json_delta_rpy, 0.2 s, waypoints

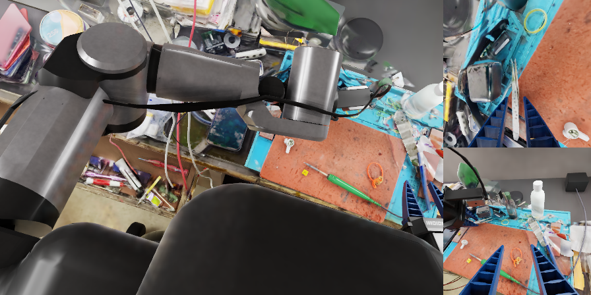R 271 -285 170, 80 29 -53, 26 -96 -14, 40. L 392 -66 51, 29 -10 -95, -88 -41 -23, 23. Camera 130 21 834, 16 5 -99, 30 -95 0

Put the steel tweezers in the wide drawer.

{"right": {"position": {"x": 0.0, "y": 0.2, "z": -0.1}, "grip": 0.40}, "left": {"position": {"x": 0.1, "y": 0.8, "z": -1.8}, "rotation": {"roll": 0.1, "pitch": 0.0, "yaw": -0.6}, "grip": 0.00}}
